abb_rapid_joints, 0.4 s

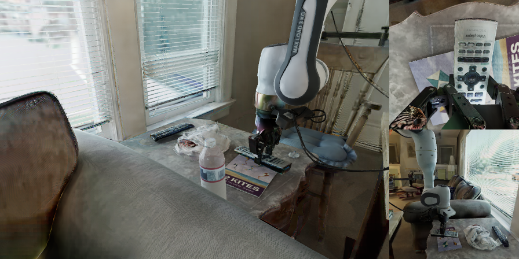R joints 16 42 -2 -138 17 180 15, 431 87 53, -1 0 -100, 28 96 0, 51. Camera 222 796 459, 51 -76 -40, -83 -56 0
MoveAbsJ [15.9,41.9,-1.7,-138.0,16.8,179.7,14.9], vmax, fine, tool0;
g_MoveTo 51.0;

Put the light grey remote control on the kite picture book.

MoveAbsJ [15.9,42.1,-2.0,-137.9,16.7,179.9,14.7], vmax, fine, tool0;
g_MoveTo 11.5;
